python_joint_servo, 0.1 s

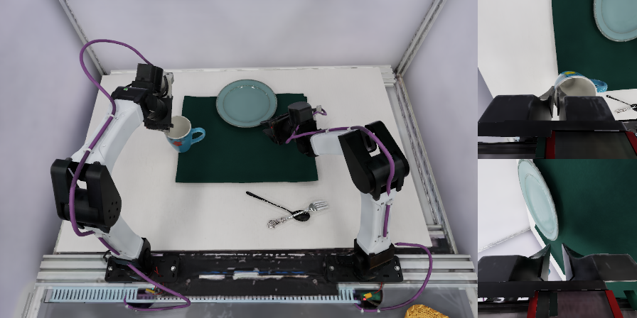R joints 23 116 60 19 -4 86, 454 -55 58, 70 39 -59, -52 -28 -81, 27. L joints -9 95 82 -48 -3 -4, 380 250 167, 48 -3 -88, -7 -100 0, 6. Camera -168 6 957, 48 3 -87, 0 -100 -3
right.servo_j([0.397, 2.025, 1.056, 0.334, -0.072, 1.508])
right.gripper.move(0.027)
left.servo_j([-0.160, 1.660, 1.431, -0.835, -0.056, -0.073])
left.gripper.move(0.006)

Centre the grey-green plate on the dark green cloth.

right.servo_j([0.397, 2.026, 1.057, 0.346, -0.065, 1.515])
right.gripper.move(0.028)
left.gripper.move(0.000)
